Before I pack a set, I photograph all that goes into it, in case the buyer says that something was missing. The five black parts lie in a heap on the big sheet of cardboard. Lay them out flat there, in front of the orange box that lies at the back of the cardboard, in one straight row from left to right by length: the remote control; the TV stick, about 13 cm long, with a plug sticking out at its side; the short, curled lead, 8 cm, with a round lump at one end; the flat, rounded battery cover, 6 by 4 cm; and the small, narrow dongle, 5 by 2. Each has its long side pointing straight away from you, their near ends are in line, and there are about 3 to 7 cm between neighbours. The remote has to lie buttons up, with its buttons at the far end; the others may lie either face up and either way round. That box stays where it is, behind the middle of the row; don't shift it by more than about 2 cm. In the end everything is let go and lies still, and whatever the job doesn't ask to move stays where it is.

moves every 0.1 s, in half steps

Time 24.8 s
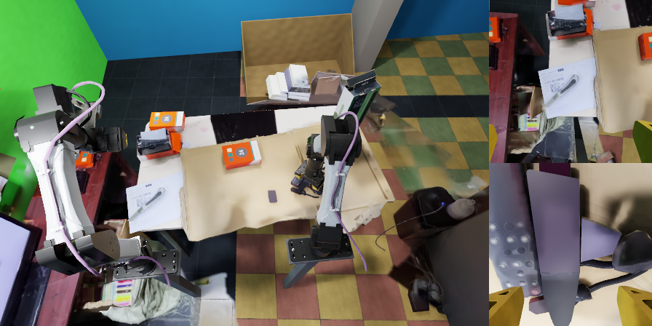C560 R559774383499600496576498435062 L396661359493588547599502511093

R493518507508496499500
R494520503506496501500
R494520501
R494518501
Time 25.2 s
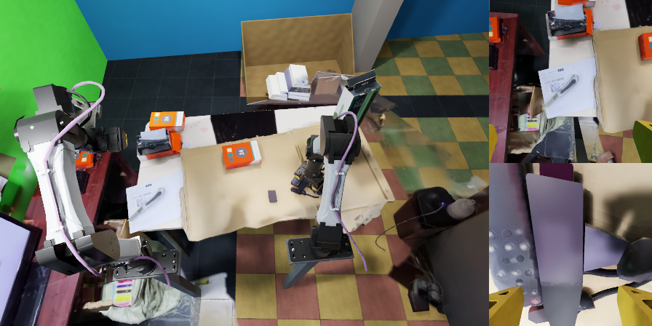C560 R559776383499600497576498435062 L396661359493588547599502511093

R494518503504496501500
R494516503506496499500
R493516505506496499500
R495510507506496499495
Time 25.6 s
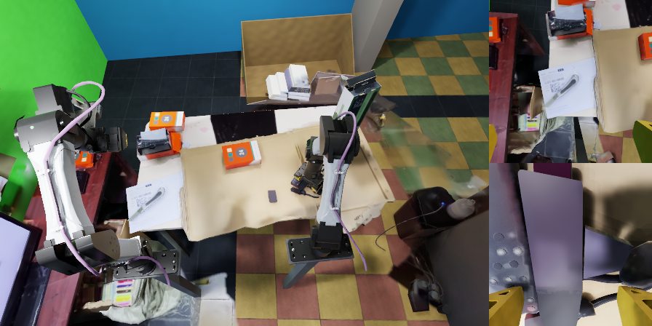C560 R559778383499600496576498435061 L396661359493588547599502511093

R493508505506496501495
R493506505506496501493
R493504505506496499493
R493504505504496499493
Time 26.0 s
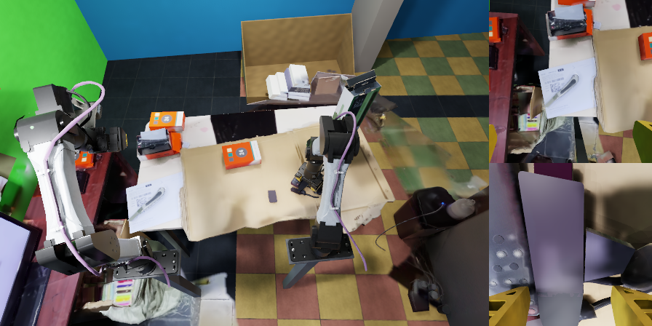C560 R559778383499600497576498435052 L396661359493588547599502511093

R494504503504496501493
R494504501504496501493
R494504499502496500493
R494502497500498500493
